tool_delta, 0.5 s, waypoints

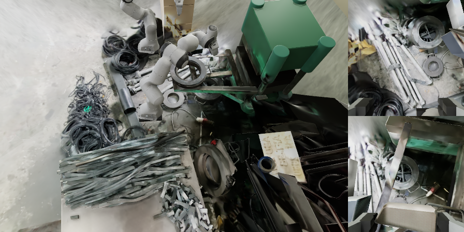R 327 1526 1438, 7 99 11, 39 7 -92, 60. L 46 1455 1863, 0 100 0, 5 0 -100, 69. Camera 1781, 0 89 45, 100 0 0

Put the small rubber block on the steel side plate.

R462439484499500490495 L499501500500500499502
